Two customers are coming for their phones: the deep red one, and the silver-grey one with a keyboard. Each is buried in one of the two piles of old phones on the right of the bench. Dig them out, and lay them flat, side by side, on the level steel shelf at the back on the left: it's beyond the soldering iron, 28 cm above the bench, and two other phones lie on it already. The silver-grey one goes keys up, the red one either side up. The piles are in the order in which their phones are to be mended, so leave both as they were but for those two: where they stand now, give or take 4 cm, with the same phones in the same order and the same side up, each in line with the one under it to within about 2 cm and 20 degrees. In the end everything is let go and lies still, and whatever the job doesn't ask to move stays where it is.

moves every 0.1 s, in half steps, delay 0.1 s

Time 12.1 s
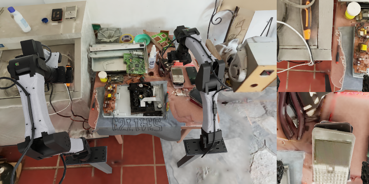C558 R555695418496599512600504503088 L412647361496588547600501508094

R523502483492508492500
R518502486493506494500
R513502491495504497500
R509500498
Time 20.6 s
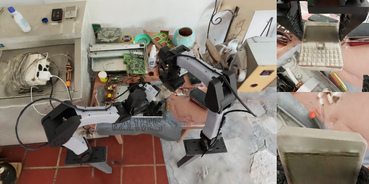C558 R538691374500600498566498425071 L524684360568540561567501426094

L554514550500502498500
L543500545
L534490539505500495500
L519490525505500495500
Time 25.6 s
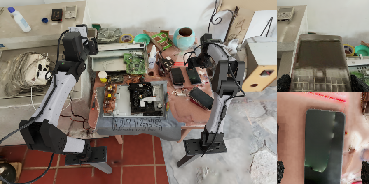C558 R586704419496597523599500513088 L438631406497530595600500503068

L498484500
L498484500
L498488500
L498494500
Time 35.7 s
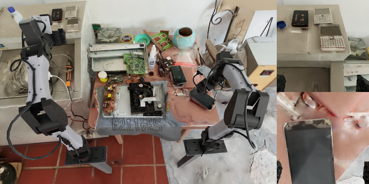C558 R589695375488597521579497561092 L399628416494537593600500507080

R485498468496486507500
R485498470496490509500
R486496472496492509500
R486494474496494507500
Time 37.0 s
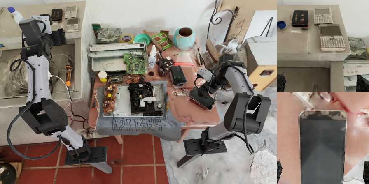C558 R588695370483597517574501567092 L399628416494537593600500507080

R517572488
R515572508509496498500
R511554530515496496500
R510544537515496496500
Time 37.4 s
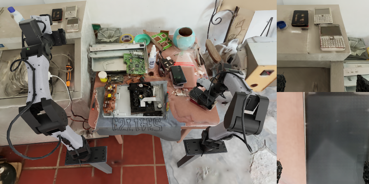C558 R589707363481598511574506567092 L399628416494537593600500507080

R510528537515498497500
R507524529511500498500
R505522520
R503520515
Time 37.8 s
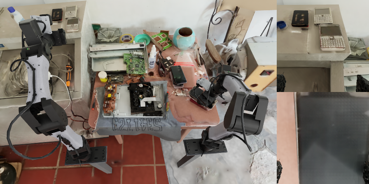C558 R589709366483597517574501568092 L399628416494537593600500507080

R502520511
R502518511
R502518509
R501518506
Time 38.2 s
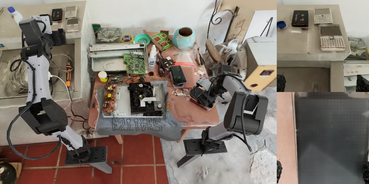C558 R590709367483597519574500568092 L399628416494537593600500507080

R500516502
R497512495
R495508488494500501500
R494506484491500502500
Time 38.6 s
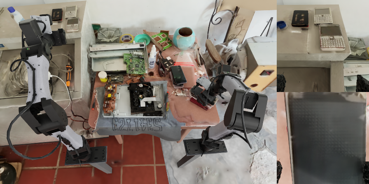C558 R591711370484596522574497568093 L399628416494537593600500507080

R494504482491500502500
R496504483491500502500
R496504483491500502500
R496504485491500502500
R496504485491500502500
R496504485491500502500
R496504485491500502475
R496504485491500502475
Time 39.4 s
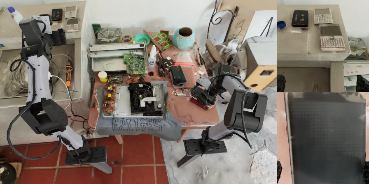C558 R591711370484596522574497568087 L399628416494537593600500507080

R494504482491500502487
R495506480489500502500
R495506480491500502500
R495506480491500502500
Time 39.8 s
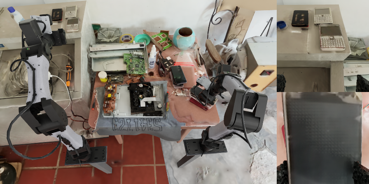C558 R591710370484596523574496568070 L399628416494537593600500507080

R496480485491500502500
R495454486489500502500
R492440531491502502500
R494432583
R499442633509518496500
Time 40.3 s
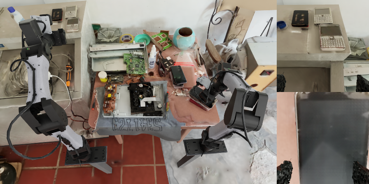C558 R589707368481597512573506568069 L399628416494537593600500507080

R504450655518536492500
R506458647521550491500
R511462643521556489500
R515460643524560487500
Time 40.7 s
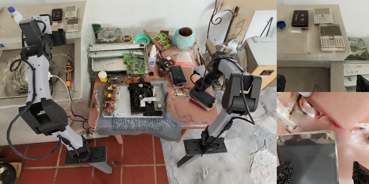C558 R587706384481598509581510558069 L399628416494537593600500507080

R516458648526562488500
R514464654526564486500
R516470656526564486500
R514496645526554488500
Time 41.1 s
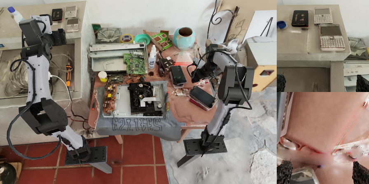C558 R586707399487599511593508535069 L399628416494537593600500507080

R515520633526544488500
R515532607528530488500
R516532596534520488500
R517512593540512489500
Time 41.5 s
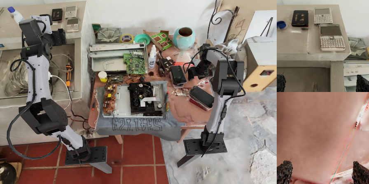C558 R585718406491599507598508517069 L399628416494537593600500507080

R516504586540508489500
R515492582538506489500
R513490581535504490500
R514488579535504490500
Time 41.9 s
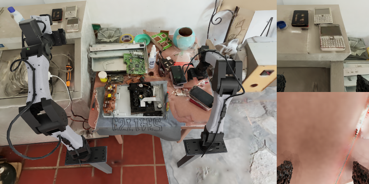C558 R585721407492599508599507514069 L399628416494537593600500507080

R516488580535504490500
R516488580535504490500
R516488580535502490500
R516488580535502490500
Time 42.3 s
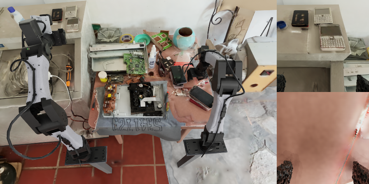C558 R585721407492599508599507513069 L399628416494537593600500507080

R516488580535502490500
R516488580535502490500
R516488580535502490500
R516488580535502490500
R516488580535502490500
R514488579535502490500
R500500500500500500500
hold
R503500505
R503500505
R503472505
R503444505
R505400505504490499500
R505356524515482499500
R508338527531468499507
R508340510537456499507
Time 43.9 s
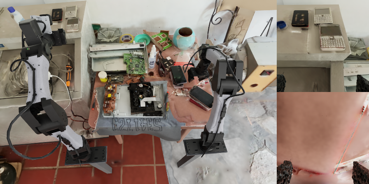C558 R585714403491600498598509517070 L399628416494537593600500507080

R512364476539448499513
R514388460541444500509
R515422448541444502514
R514442450543442502510
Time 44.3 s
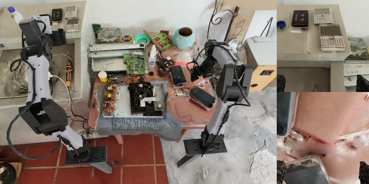C558 R585701393487599501592511539086 L399628416494537593600500507080

R514452452547442501506
R514454458553440501500
R514454475554450497500
R515456489552462496500
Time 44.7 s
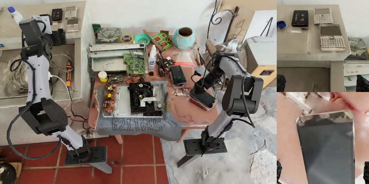C558 R586700373481598499579516560093 L399628416494537593600500507080

R513458522549474493500
R514460545545484494500
R514460561543490494500
R516462563541494493500
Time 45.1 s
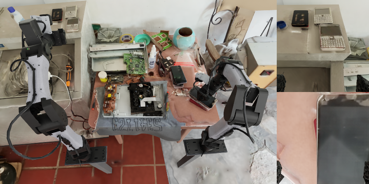C558 R586700366479598502571514569093 L399628416494537593600500507080

R516462561539496493500
R516462561539496493500
R513464557535498492500
R511470548529498493500
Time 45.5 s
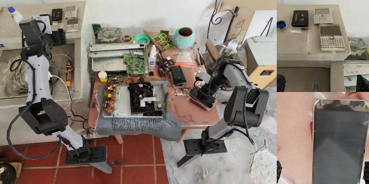C558 R587698368479598507570509571093 L399628416494537593600500507080

R509480539522500495500
R507486531513500497500
R505490522509500498500
R503492513
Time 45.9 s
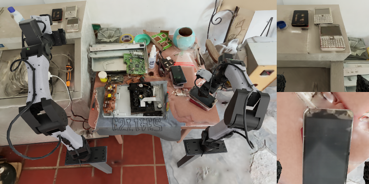C558 R588696372481597516569502572093 L399628416494537593600500507080

R501498504
hold
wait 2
R509528488
R516554477496502501500
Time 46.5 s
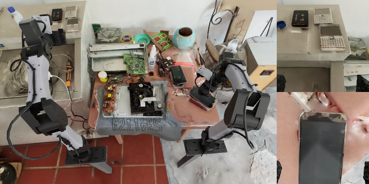C558 R588695373482597518569500572093 L399628416494537593600500507080

R516580475
R508592475494500501500
R503578488
R501568496
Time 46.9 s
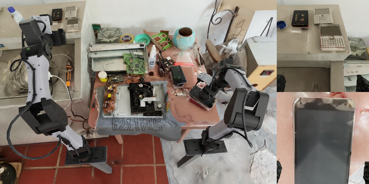C558 R590704370482597517570501571093 L399628416494537593600500507080

R501552496
R500540492
R498532489493500502500
R497530485491500502500
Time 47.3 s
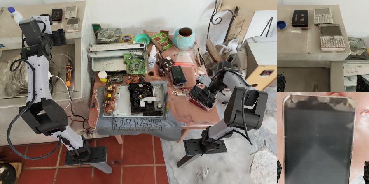C558 R591708372483596520570498572093 L399628416494537593600500507080

R496530483489500503500
R495530480489500503500
R496526481491500504500
R497518485493500502500
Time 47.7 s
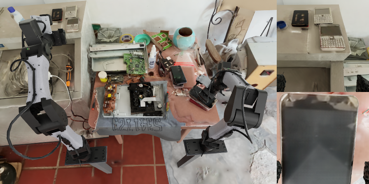C558 R591709372482596519570499571093 L399628416494537593600500507080

R496518485492500500500
R497516485492498498500
R497516485492498498500
R499516485492500498500
R499516485492500498500
R499516485492500498500
R499516485492498498500
R499516485492498498500
R497516485492500498500
R497506485492498498500
R499494485492500498500
R499496485492500498500
R499496487494500499500
R499500487494500499500
R499504487494500499500
R499508487494498499500
R499512487494498499500
R499516487494498499500
R497518487492498498500
R497518485492498498500
R497518485492500498500
R499518485492500498500
R499518485492500498500
R499518485492500498500
R499518485492500498500
R499518485492500498500
R499518485492500498500
R499518485492500498500
R499518485492500498500
R499518485492500498500
R499518485492500498500
R499518485492500498500
R497500485492500498500
R497484485492500498500
R497484485492500498500
R499484485492500498500
R499486487494500499500
R499486487494500499500
R499486487494500499500
R499486487494500499500
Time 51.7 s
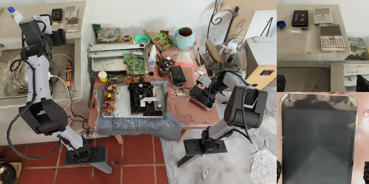C558 R591709372481596519570500571093 L399628416494537593600500507080

R500486490
R502486499
R505486505
R503490505
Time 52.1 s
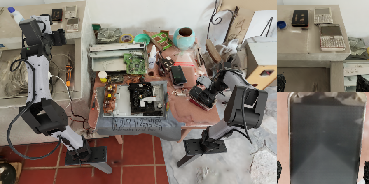C558 R590709370480597515570503571093 L399628416494537593600500507080

R503492505
R501494502
R501496504
R499496504
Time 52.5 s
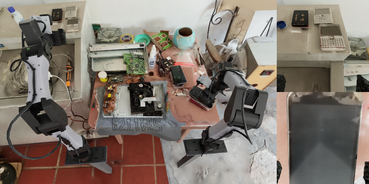C558 R591708370481597516570502571093 L399628416494537593600500507080

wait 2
R498504500
R499510498
R499514498
R499520498
R499526498
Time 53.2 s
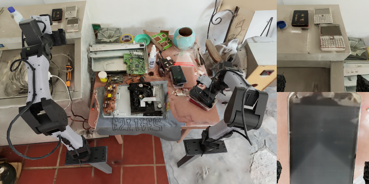C558 R591707370481597517570501571093 L399628416494537593600500507080

R499530498
R499530498
R499530498
R499528498
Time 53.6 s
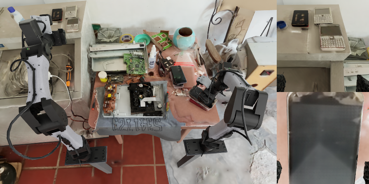C558 R591708370481597517570501571093 L399628416494537593600500507080

R499526498
R499524498
R499524498
R499522496
